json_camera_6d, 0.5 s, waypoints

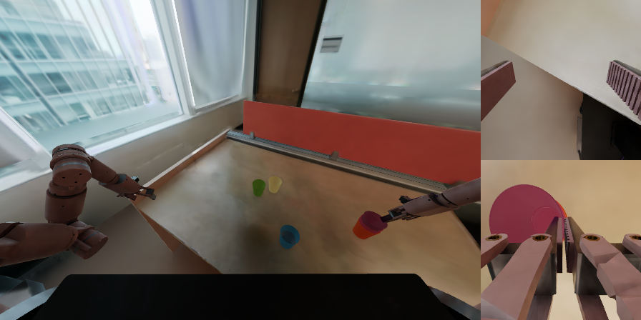R 612 248 563, -13 64 76, 99 12 7, 3. L -435 176 616, 2 58 81, 100 -2 -1, 81. Base. Camera 675, 0 -79 -61
{"right": {"position": [0.612, 0.248, 0.563], "rotation": [0.048, -0.761, 0.647, 0.991, 0.119, 0.066], "gripper": 0.003}, "left": {"position": [-0.435, 0.176, 0.616], "rotation": [-0.015, -0.814, 0.581, 1.000, -0.023, -0.005], "gripper": 0.081}, "base": [0.000, 0.000, 0.000]}

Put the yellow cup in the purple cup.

{"right": {"position": [0.612, 0.253, 0.566], "rotation": [0.050, -0.762, 0.646, 0.990, 0.124, 0.070], "gripper": 0.030}, "left": {"position": [-0.436, 0.176, 0.616], "rotation": [-0.015, -0.813, 0.582, 1.000, -0.021, -0.004], "gripper": 0.081}, "base": [0.000, 0.000, 0.000]}
